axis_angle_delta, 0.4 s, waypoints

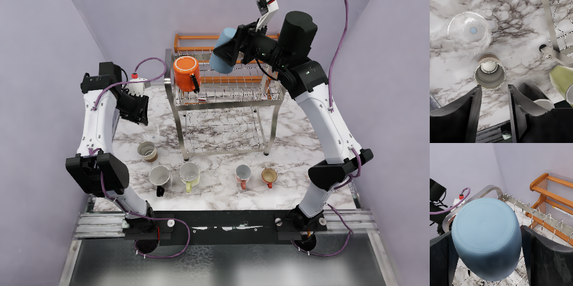R 413 2 499, 62 78 2, 76 -61 -22, 71. L 349 319 224, 36 -24 -90, -33 -94 12, 35. Camera -113 42 855, 49 -1 -87, -1 -100 0

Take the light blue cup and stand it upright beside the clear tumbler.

right position: -4.2 -0.5 2.1; rotation: 0.77 0.62 -0.18 27.3; gripper: 3.0
left position: -4.2 -6.4 8.0; rotation: -0.85 -0.42 0.33 33.2; gripper: 3.5
